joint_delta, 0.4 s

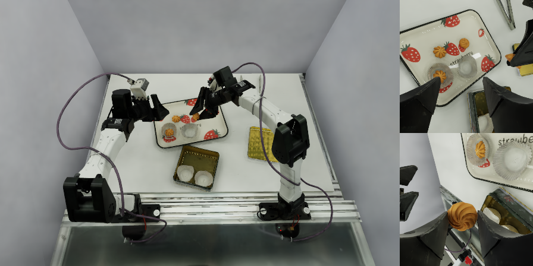R joints 31 117 105 -41 -34 48, 361 54 194, 13 74 -66, -3 -66 -75, 42. L joints -3 73 56 -14 28 -12, 363 201 216, 72 -51 -46, -33 -84 43, 62. Camera -169 45 952, 50 -1 -86, -1 -100 0

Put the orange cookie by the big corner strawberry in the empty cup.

R568548569454708381486 L516609647278358592501
